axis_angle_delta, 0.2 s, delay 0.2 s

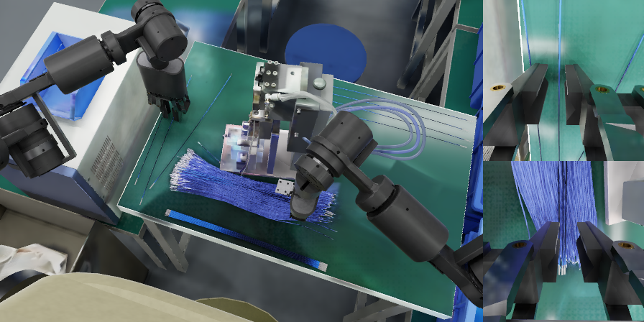R 409 -63 60, 25 -1 -97, 97 0 25, 16. L 541 297 20, 0 2 -100, 4 -100 -2, 16. Camera 69 -40 938, 40 13 -91, 32 -95 0

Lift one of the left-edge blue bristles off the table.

right position: 0.0 0.0 0.0; gripper: 1.8
left position: 0.0 0.0 -0.4; rotation: 0.59 0.68 -0.44 0.3; gripper: 1.8
